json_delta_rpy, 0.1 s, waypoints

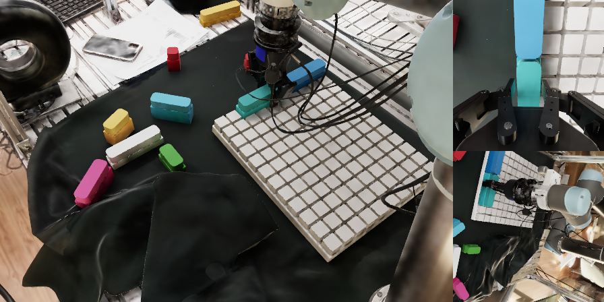R 564 -119 52, -1 0 -100, -100 8 1, 45. Camera 133 387 716, 45 -40 -80, -65 -76 2

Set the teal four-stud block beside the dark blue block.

{"arm": {"position": {"x": 0.6, "y": 0.6, "z": 13.3}, "rotation": {"roll": -0.1, "pitch": -0.4, "yaw": -0.3}, "grip": 0.65}}
